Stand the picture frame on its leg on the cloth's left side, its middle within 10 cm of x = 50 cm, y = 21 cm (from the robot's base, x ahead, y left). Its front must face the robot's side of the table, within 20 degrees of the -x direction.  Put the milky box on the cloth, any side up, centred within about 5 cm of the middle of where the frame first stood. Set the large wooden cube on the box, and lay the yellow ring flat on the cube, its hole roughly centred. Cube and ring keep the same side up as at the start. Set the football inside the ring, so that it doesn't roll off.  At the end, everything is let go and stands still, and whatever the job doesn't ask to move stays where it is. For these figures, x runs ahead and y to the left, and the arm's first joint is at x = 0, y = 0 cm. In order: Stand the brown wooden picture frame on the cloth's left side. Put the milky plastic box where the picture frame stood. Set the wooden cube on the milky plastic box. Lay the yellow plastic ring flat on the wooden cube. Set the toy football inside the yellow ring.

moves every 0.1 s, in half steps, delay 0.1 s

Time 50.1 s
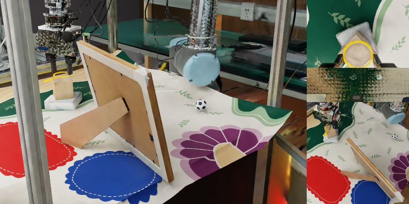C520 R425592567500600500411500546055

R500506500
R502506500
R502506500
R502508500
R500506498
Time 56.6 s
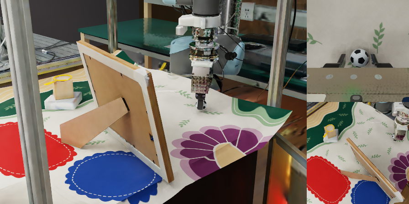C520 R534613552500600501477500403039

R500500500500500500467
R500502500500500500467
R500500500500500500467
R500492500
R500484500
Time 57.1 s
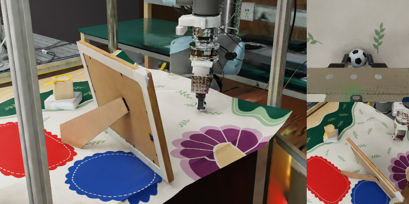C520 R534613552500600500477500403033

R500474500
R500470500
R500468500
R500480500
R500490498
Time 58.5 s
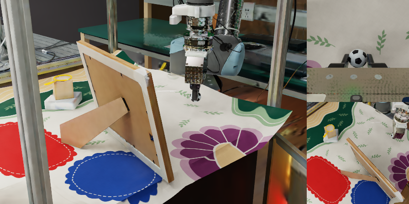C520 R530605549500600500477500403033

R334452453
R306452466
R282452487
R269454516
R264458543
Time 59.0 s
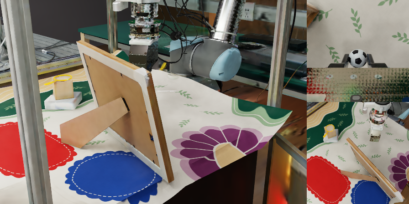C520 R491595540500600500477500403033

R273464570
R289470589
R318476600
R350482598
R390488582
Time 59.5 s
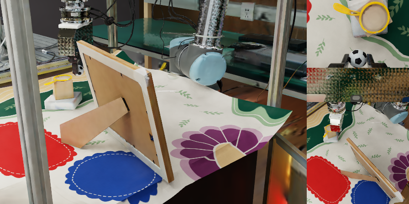C520 R437586558500600500477500403033

R433494556
R472498526
R493500507
hold
hold
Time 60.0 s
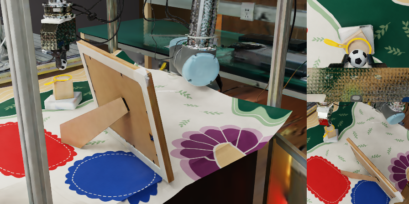C520 R425585567500600500477500403033

hold
R500506500
R500512500
R500514500
R500514500
R500512500
R500512500
R502512500
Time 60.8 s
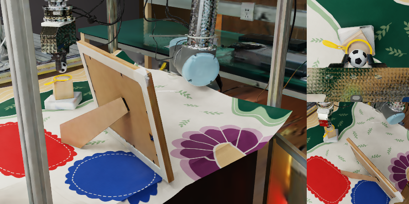C520 R425587567500600500477500403033

R502510500
R500510500
R500508498
R500508500
R502506500
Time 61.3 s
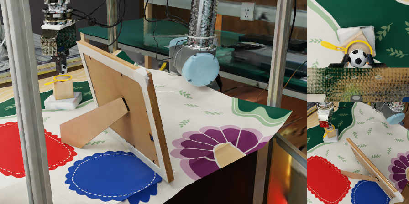C520 R425589567500600500477500403033

R502508500
R500508500
R500508500
R500506500
R500506500
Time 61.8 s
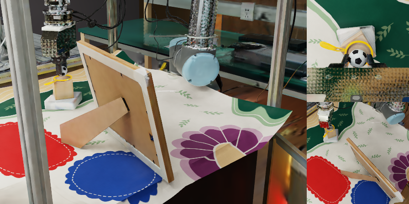C520 R425590567500600500477500403033

R500508500
R502508500
R502508500
R500504500
hold
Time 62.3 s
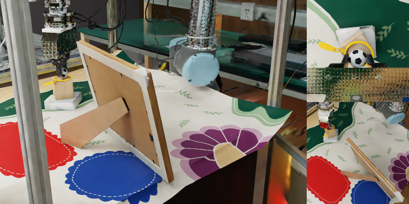C520 R425592567500600500477500403033

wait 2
R500502498500500500521
R500502498500500500521
R500500500500500500517
R502500500
hold
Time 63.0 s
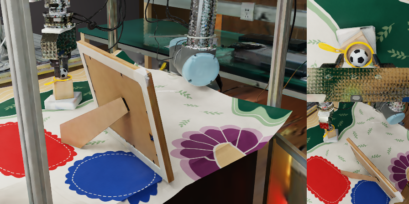C520 R425592567500600500477500403053

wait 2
R500486500
R500476500
R500466500
R500466500
R498470500
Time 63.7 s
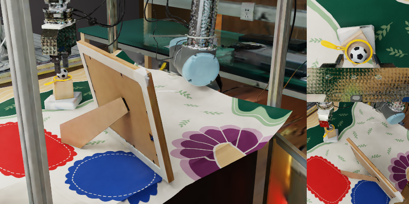C520 R426588567500600500477500403053

R498470500500500500540
R498468500500500500540
R500464500500500500540
R500468500500500500521
R500468500500500500508
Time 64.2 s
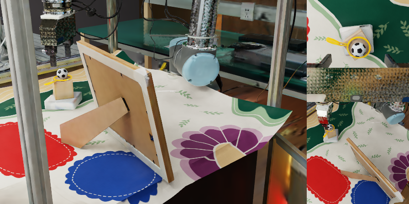C520 R425581567500600500477500403102

R498466500
R498464500
R498466500
R500480500
R500492500
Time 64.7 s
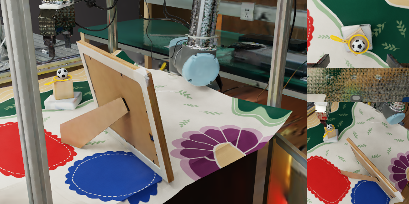C520 R425574567500600500477500403107

hold
hold
hold
hold
hold
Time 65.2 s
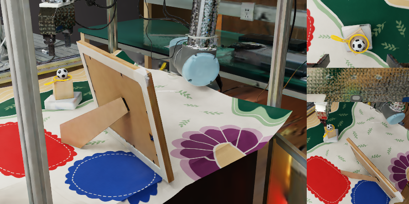C520 R425573567500600500477500403107

hold
hold
hold
hold
hold
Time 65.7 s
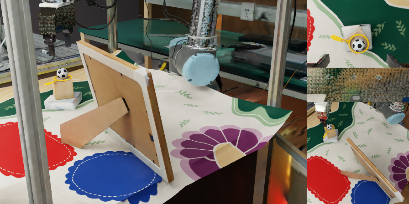C520 R425573567500600500477500403107

hold
hold
hold
hold
hold
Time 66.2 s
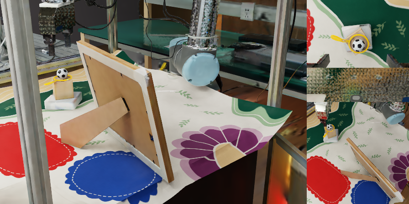C520 R425573567500600500477500403107

done
